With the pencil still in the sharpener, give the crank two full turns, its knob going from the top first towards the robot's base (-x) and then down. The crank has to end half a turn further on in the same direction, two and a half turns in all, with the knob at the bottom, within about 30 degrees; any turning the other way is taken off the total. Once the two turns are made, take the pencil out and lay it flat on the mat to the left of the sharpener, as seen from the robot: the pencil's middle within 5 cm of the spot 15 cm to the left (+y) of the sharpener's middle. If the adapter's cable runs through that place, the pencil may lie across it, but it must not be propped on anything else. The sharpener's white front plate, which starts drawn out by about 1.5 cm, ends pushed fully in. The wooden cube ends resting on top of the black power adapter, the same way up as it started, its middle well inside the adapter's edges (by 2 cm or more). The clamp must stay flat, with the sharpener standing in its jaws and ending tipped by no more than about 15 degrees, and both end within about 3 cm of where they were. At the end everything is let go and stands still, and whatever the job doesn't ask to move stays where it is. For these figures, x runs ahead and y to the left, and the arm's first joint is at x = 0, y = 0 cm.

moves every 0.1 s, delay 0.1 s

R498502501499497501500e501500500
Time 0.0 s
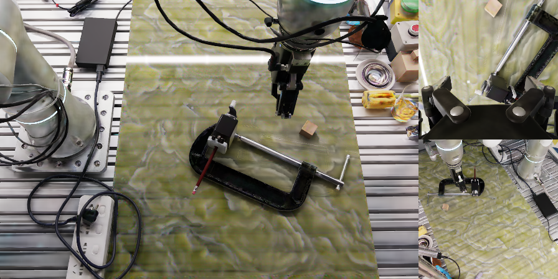C568 R536667342499600500496500600093e431514334

R491508505497487503500e504501501
R482515510495475506500e508502503
R473522515494465508500e511502505
R468526517493459510500e513503506
R465526516492457512500e514503507
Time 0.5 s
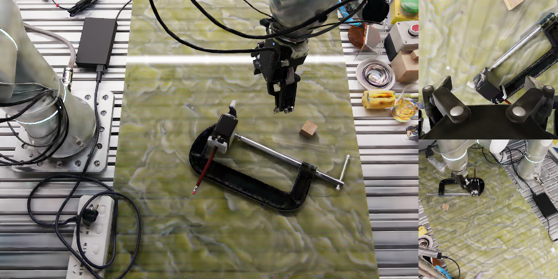C568 R530672345494599490457506590093e434514335

R466524515493458513500e515504507
R471521514494462512500e513504506
R477516510495471510500e511503505
R483510507497482507500e507502504
R492505503499493503500e502501502
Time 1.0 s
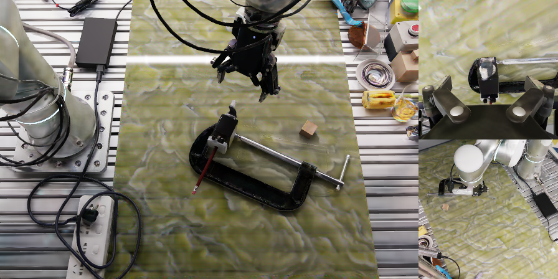C568 R517681350487595473411501546093e439516338

R498502500
hold
hold
hold
R499502499500499500460
R499504499500500500460
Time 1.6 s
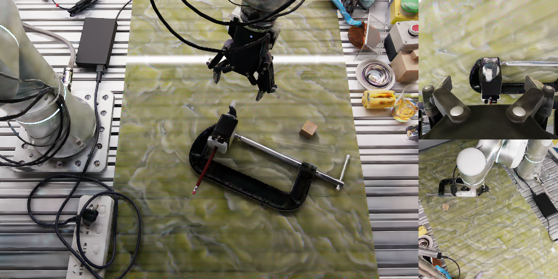C568 R516682351487595472409500543092e440516338

R498505498500500500460
R499506497500500500460
R499505497500500500475
R498504497500501500478
R499503498
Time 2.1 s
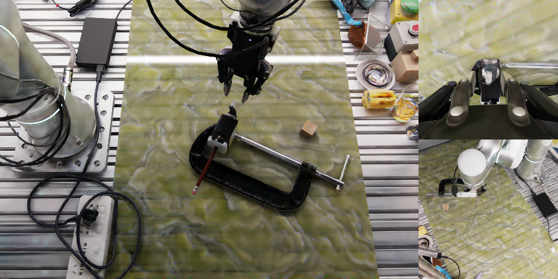C568 R516684350487595472409500542032e441516339

R499503498
R500503498
R499503498
R500503497
R499503497
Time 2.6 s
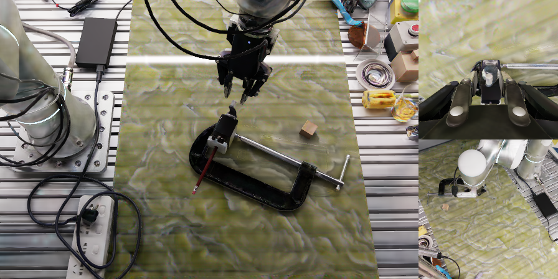C568 R516685350487595472409500542029e442516339

R499503497
R499503498
R500504498
R500504497
R499503497
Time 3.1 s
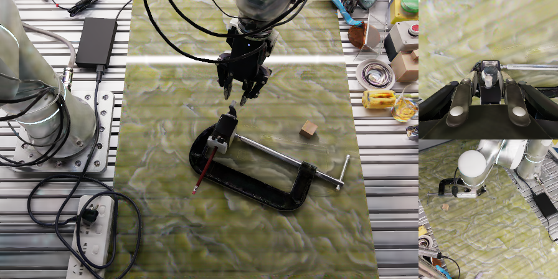C568 R516686349488595472409500542029e443517339

R499501498
R499501499
R500501499500500500470
R500501499500500500470
R500500499500500500472
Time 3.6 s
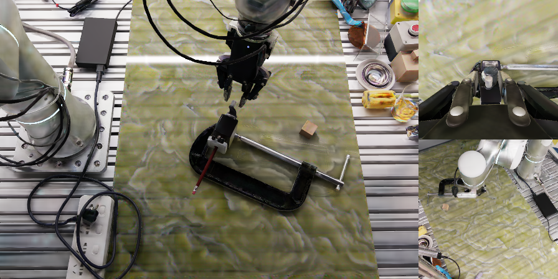C568 R516687349487595472409500542019e443517339

R500500499500500500489
R500500499500500500489
R500500500500500500489
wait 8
R494501502
R489501505
R486505506
R486507506
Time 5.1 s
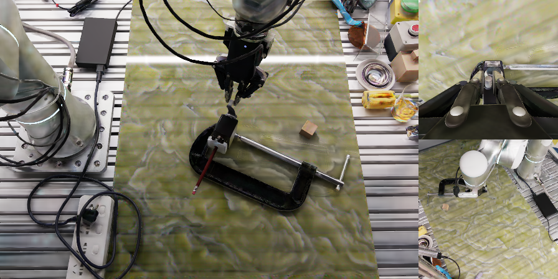C568 R514688350488595472410500543011e442516339

R490506504
R492507503
R492510504
R493509503
R494511502
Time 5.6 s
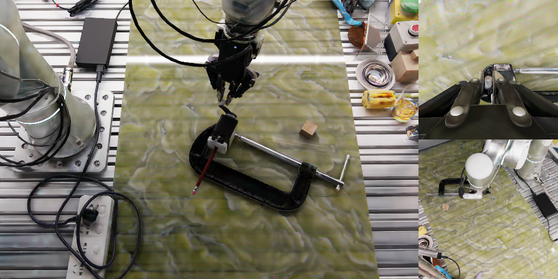C568 R510691352488595473410500543011e443517339

R496513502
R496512502
R499512500
R501514500
R501515499
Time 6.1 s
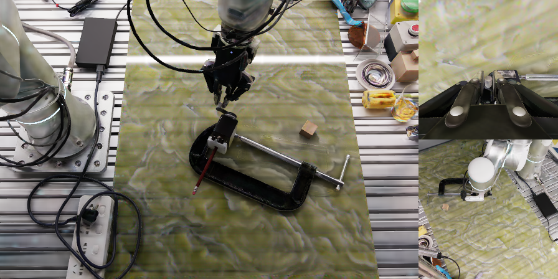C568 R508697352487595472409500542011e447518341

R504514498
R507513497
R508513496
R506509497
R508506496
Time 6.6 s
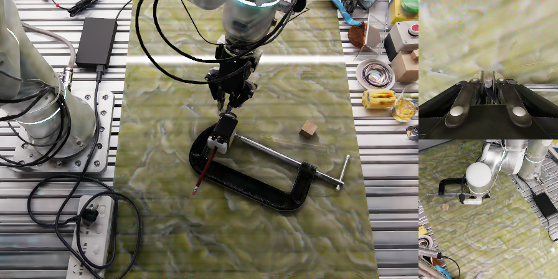C568 R511703351487595472409500542011e454521342

R511505495
R514506493
R514505494
R514501494
R514498494
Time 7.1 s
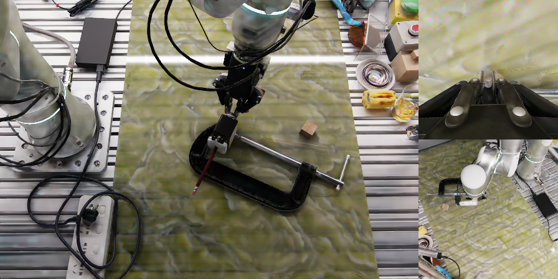C568 R516705349487595472409500542011e458523343

R515496493
R516496493
R518488493
R519482493
R516476495
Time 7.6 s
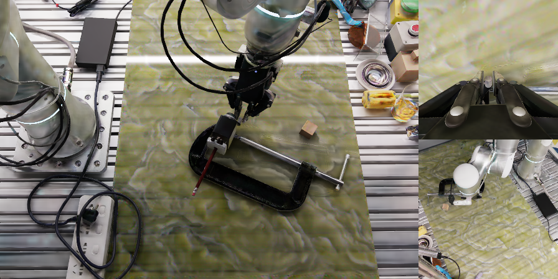C568 R522703345487595472409499542011e459524342

R511473498
R504474502
R499476504
R495480506
R492482508
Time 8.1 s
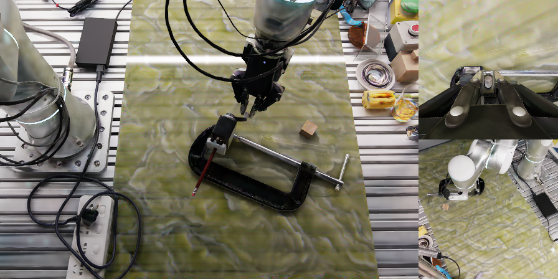C568 R523692344487595472409500542011e452520339

R490487509
R489490509
R492494507
R492496508
R489497509
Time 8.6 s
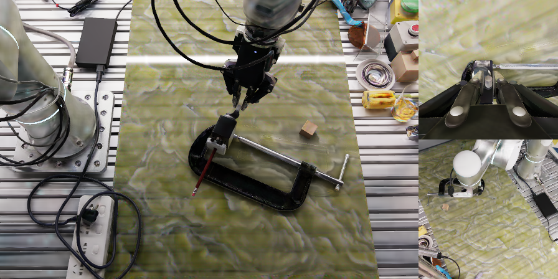C568 R518687346487595472410500543011e445517339

R492498508
R491500508
R490501508
R487504509
R487507509
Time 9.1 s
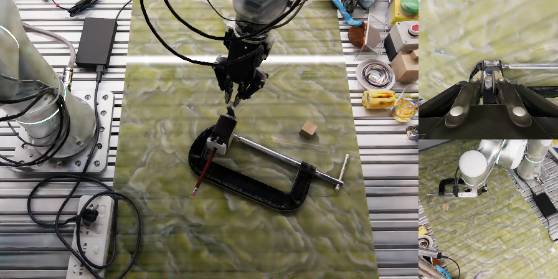C568 R514687349487595472410500543011e443516339

R492505506
R493507505
R493509505
R494508505
R496510503
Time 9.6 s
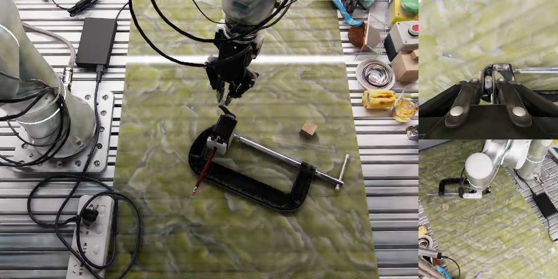C568 R509691351487595472410500543011e443517339

R497512503
R496512503
R499512502
R501513501
R502514500
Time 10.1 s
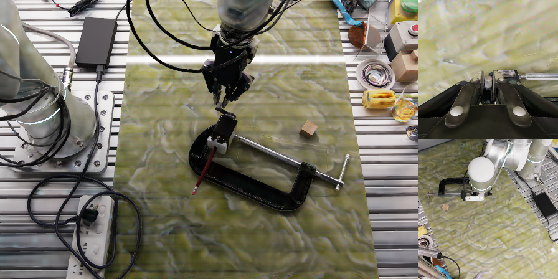C568 R508696352487595472410500543011e447518340

R505513499
R507513498
R509513497
R507508498
R509506497
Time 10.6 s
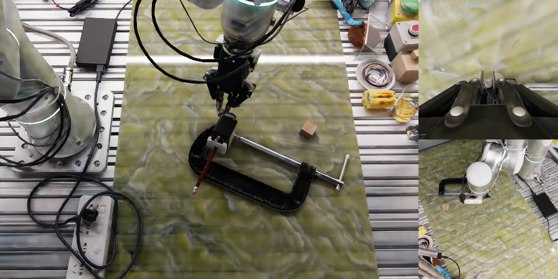C568 R510703351487595472409500542011e453521342

R512506496
R515507495
R514505496
R514501495
R515499495
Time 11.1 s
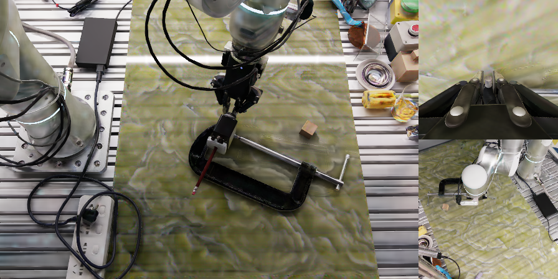C568 R514705349487595472409500542011e458523343

R517498494
R517497494
R512497497
R514491496
R518484493
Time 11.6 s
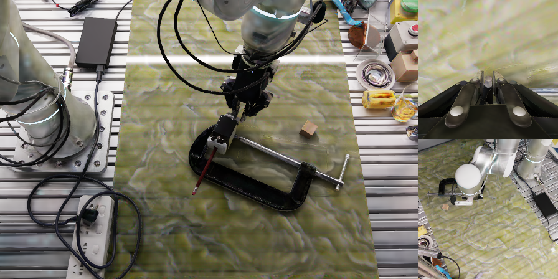C568 R520705346487595472409500542011e459524342

R518477495
R513473498
R507482501
R504492502
R503498502
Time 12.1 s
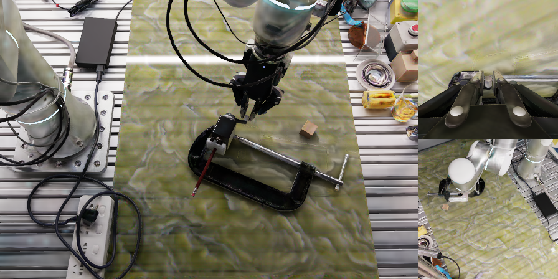C568 R524697344487595472409500542011e455522340

R503498502
R503498502
R503499502
R502499502
R502499501
R502499501
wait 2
R499491501
R497483502
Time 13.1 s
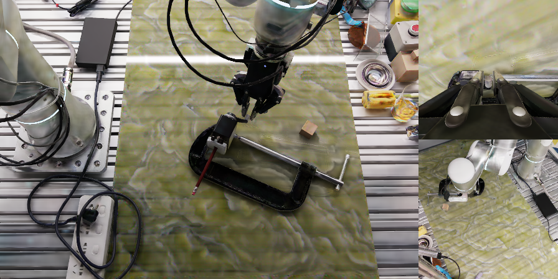C568 R525696344487595472409500542011e454521340

R493480504
R491483505
R488487505
R487491505
R489495503
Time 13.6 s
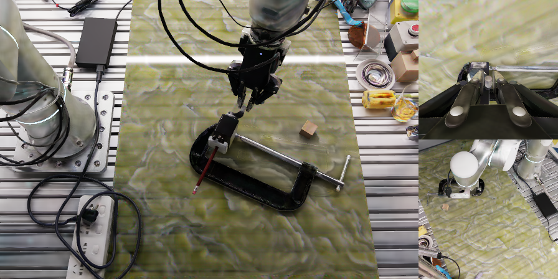C568 R521688346487595473410500543011e447518339

R488497503
R486498504
R488499503
R487501503
R486503504
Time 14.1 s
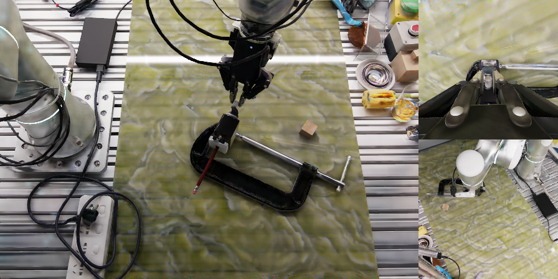C568 R517687349488595473409500543011e443517338

R488503503
R488505503
R486507504
R488506503
R488508502
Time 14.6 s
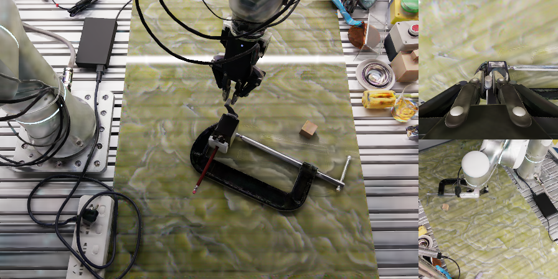C568 R513688351488595473410501543011e442516339

R488511502
R488510502
R489513500
R490515500
R490515499
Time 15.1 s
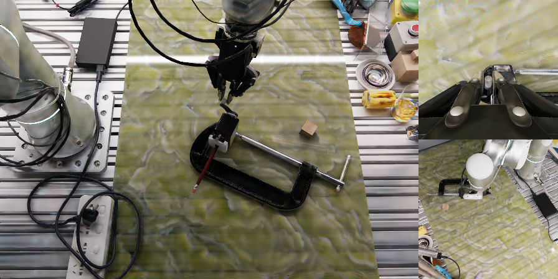C568 R510692353488596473410501543011e443517339

R493515497
R495517496
R496517496
R499516494
R501515493
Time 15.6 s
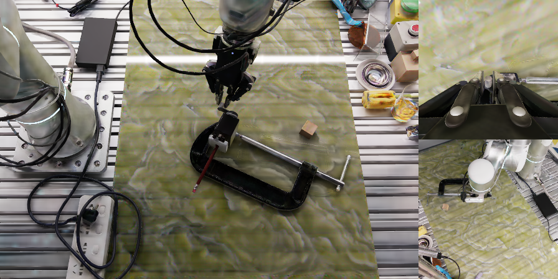C568 R509698353488596473409501542011e449519341

R503515492
R502511493
R504509492
R507508490
R510508489
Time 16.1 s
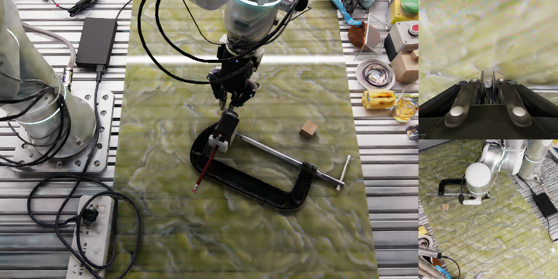C568 R512703352488596473409500542011e455521342

R510507490
R510504490
R510502490
R506501492499501501515
R501501494499501501515
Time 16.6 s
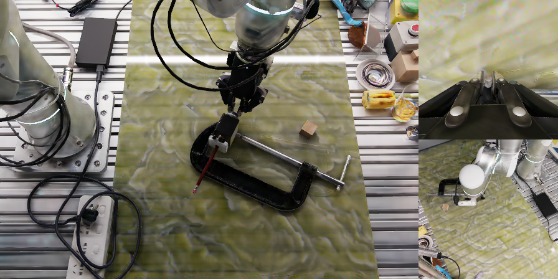C568 R517705349488595473409500542011e458523342

R498502496499500501515
R496502496499500501505
R496502496
R495502496
R496502497
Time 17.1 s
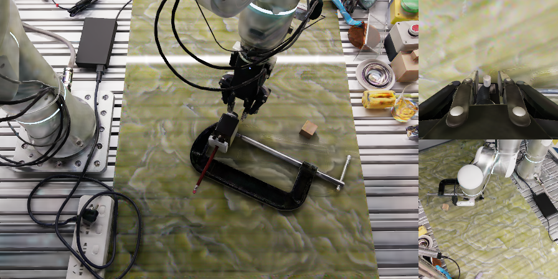C568 R518705348487595472409500542026e459524342

R497502498
R498501499
hold
hold
R501493503
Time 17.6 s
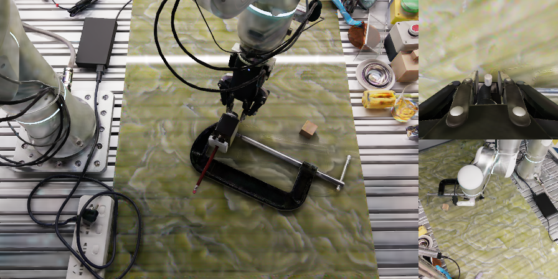C568 R518705348487595472409500542026e459524342

R502485505
R506469508
R509457509
R510448507
R508443504501500497500
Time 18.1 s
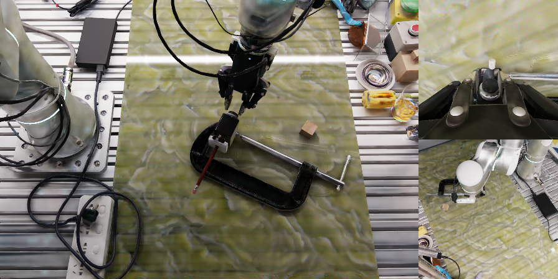C568 R516694348485594471409498542026e451520340

R506446500501500497500
R505451499
R504471499
R505488502
R501498501
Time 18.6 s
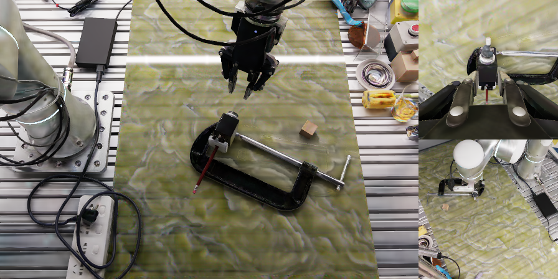C568 R517674348487595471409500542026e435514337

hold
hold
R497503488502500500500e496499497
R488513458505501499500e485497491
R472523423507503498500e472495487
R450529402507504498500e464494487
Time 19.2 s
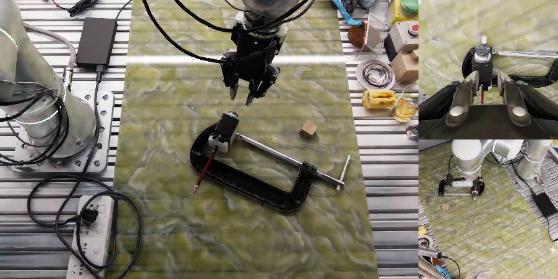C568 R518677340490597477408500539026e432514335

R438528410505505498500e464495490
R446521440503505499500e473497495
R468511473501503501500e487499499
R489503493
hold
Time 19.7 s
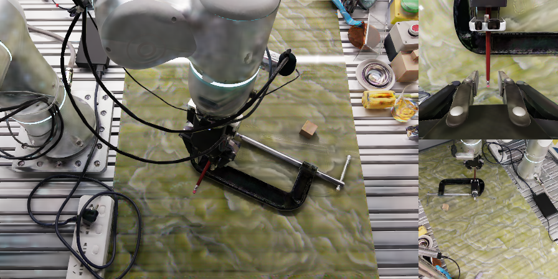C568 R499686311492598484410499544026e420512331

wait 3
R501506500
R501512500
R497514500
R495515500
R497515500
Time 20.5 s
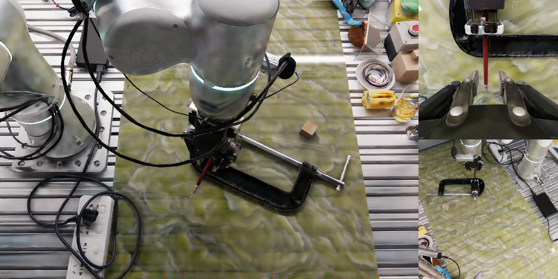C568 R501689311493599484410500544026e424513330

R496514500
R495515499
R497516499
R496515499
R495509500500500501474
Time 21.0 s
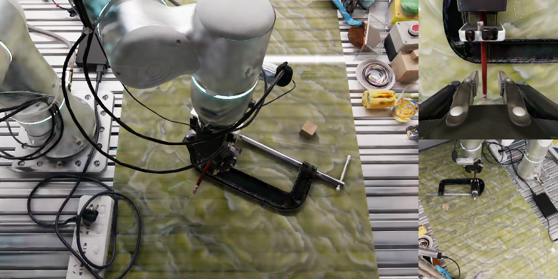C568 R501695311493599484410501544026e431514330

R497504500500500500474e501501495
R499501500500500500475e499500495
R499501501500500500493
R500501502500500500493
R500501501500500500493
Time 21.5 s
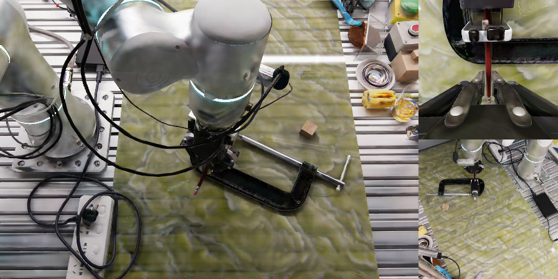C568 R500696311493598484410500544007e432514328

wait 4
R498500495
R495500491
R493500487
R491500484
R491500483
